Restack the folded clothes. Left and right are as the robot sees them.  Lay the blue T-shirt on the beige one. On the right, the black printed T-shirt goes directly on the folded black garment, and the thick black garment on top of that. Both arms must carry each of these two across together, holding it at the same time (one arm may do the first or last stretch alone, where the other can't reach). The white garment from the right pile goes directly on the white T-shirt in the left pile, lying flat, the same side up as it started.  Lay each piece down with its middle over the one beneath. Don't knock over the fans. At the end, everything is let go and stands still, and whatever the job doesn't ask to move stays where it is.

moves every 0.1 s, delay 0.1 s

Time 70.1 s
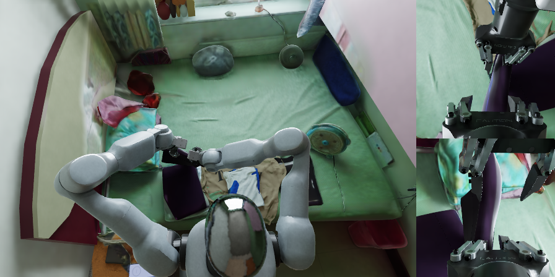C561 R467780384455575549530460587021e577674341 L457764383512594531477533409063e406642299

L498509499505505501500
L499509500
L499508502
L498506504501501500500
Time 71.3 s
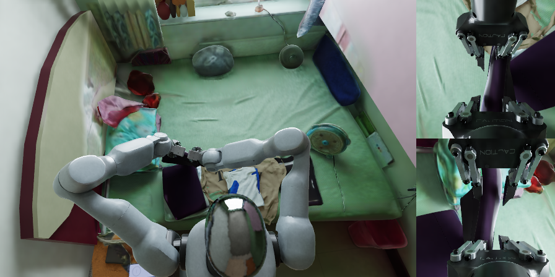C561 R468779384455574550530460587021e577674341 L455771384513592537470539413029e404644299

R499501497 L501499502501501500477
R499501497 L501499502501500499477
R499501497 L501499502500500499477
R499501498 L501499501
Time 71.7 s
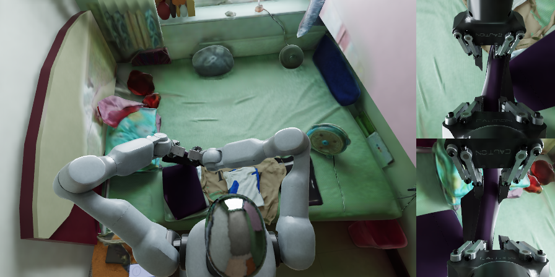C561 R468779385455574550530460587021e577674341 L454771384513592537470539413024e404645299

R499501498 L501499501
R499501498
R499501498 L501499501
R499501498
R499501498
R499501498
hold
R501496498 L502495501
R502492499 L503491502
R505482500 L506480503
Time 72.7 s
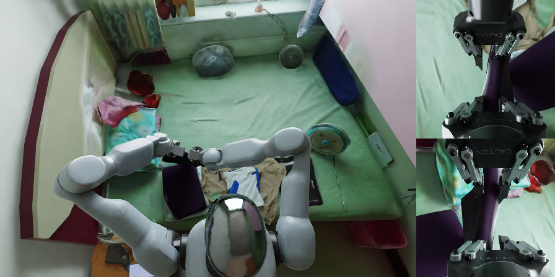C561 R468779384455574550530460587021e577674341 L455771384514592536470539413024e403645299

R507475500 L509473503
R515469501501500498490 L516468503502501498490
R522468499501500497490 L522467501502501497490e498494490
R527473497500500497490 L528473499501501497490
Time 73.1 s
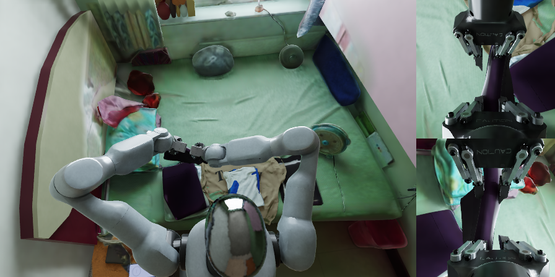C561 R473768385456575550529459586021e583666337 L459760384515592537471540413024e405641296

R531480495500501496490 L531480498501501496490
R527486495500501496490e509471483 L527486497501501497490
R528490495500500496490e507469482 L528490497501501497490
R533492495501500496490 L533492497501501496490e500505507
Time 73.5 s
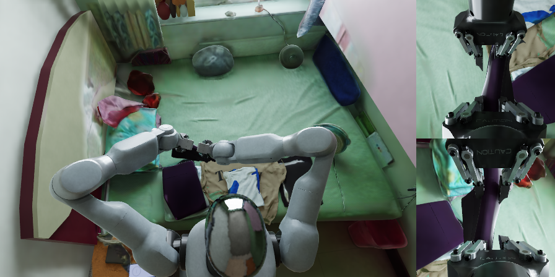C561 R484760384461577551528457586021e590656331 L471753383520591537472542413024e405640295

R536494494501501495490 L536494495501501495490e500508509
R523497494500500497490e502478485 L524497496501501496490
R523498495500500497490e500475484 L524497497501501497490
R532497496500501495490 L531497496501501496490
